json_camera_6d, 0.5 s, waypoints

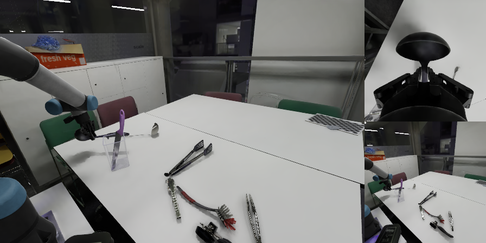R -541 90 1048, 27 87 41, 1 -42 91, 18. Camera 587, -6 -91 -41
{"arm": {"position": [-0.541, 0.090, 1.048], "rotation": [-0.962, 0.245, 0.122, 0.007, -0.423, 0.906], "gripper": 0.018}}

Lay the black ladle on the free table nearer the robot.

{"arm": {"position": [-0.566, 0.175, 1.062], "rotation": [-0.961, 0.247, 0.121, 0.007, -0.418, 0.908], "gripper": 0.000}}
